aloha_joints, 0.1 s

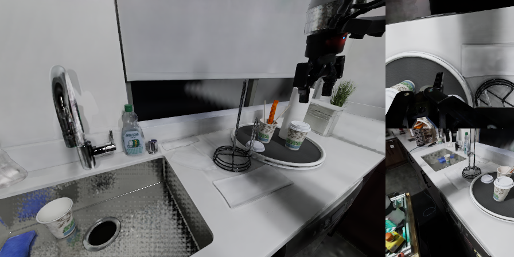R joints -2 -8 10 -115 -7 100 10, 487 37 320, -10 -17 -98, 1 99 -17, 88. Camera 230 516 406, 84 -36 -42, -37 -93 5
[-0.034, -0.147, 0.178, -2.002, -0.130, 1.750, 0.179, 1.00]

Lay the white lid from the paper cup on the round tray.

[-0.107, -0.032, 0.103, -1.934, -0.113, 1.839, 0.214, 1.00]
